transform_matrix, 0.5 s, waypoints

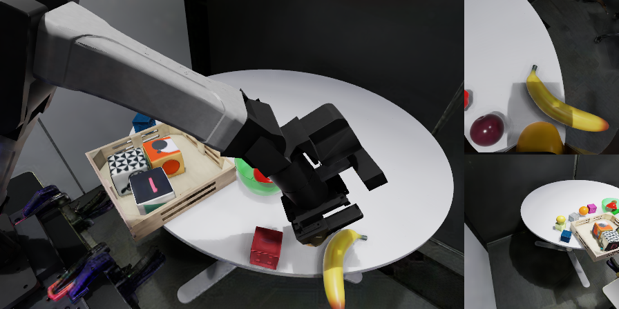R 406 -360 88, 45 -40 -80, -66 -75 1, 55. Camera 126 -430 484, 55 52 -65, 68 -73 0
matrix: 0.604 -0.657 0.452 0.406 -0.521 -0.754 -0.400 -0.360 0.603 0.006 -0.797 0.088; gripper: 0.055

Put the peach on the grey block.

matrix: 0.592 -0.601 0.537 0.415 -0.440 -0.799 -0.409 -0.315 0.675 0.006 -0.738 0.171; gripper: 0.049
